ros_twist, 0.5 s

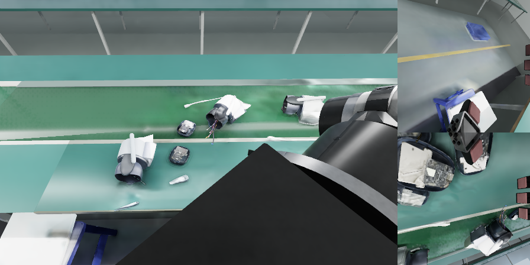R 188 -566 99, 15 59 -80, 99 -15 8, 104, tips -34 88 164, 32 199 219, 27 224 193, 28 243 162. L 462 513 226, 74 -14 -65, -16 -99 4, 117, tips -33 -92 163, 54 -218 212, 49 -244 186, 46 -262 154. Base. Head -40 52. Camera 97 -42 908, 48 -40 -78, -64 -77 1

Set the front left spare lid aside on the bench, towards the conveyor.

right_twist: {linear: {x: -0.083, y: -0.015, z: -0.002}, angular: {x: 0.00, y: 0.02, z: 0.03}}
right_gripper: {position: 0.104}
right_thumb: {thumb_x: 0.000, thumb_y: 0.000, thumb_z: 0.000}
right_index: {index_x: 0.000, index_y: 0.000, index_z: 0.000}
right_middle: {middle_x: 0.000, middle_y: 0.000, middle_z: 0.000}
right_ring: {ring_x: 0.000, ring_y: 0.000, ring_z: 0.000}
left_twist: {linear: {x: 0.000, y: 0.000, z: 0.000}, angular: {x: 0.00, y: 0.00, z: 0.00}}
left_gripper: {position: 0.117}
left_thumb: {thumb_x: 0.000, thumb_y: 0.000, thumb_z: 0.000}
left_index: {index_x: 0.000, index_y: 0.000, index_z: 0.000}
left_middle: {middle_x: 0.000, middle_y: 0.000, middle_z: 0.000}
left_ring: {ring_x: 0.000, ring_y: 0.000, ring_z: 0.000}
cmd_vel: {linear: {x: 0.000, y: 0.000}, angular: {z: 0.000}}
head: {pan: 0.00, tilt: 0.00}
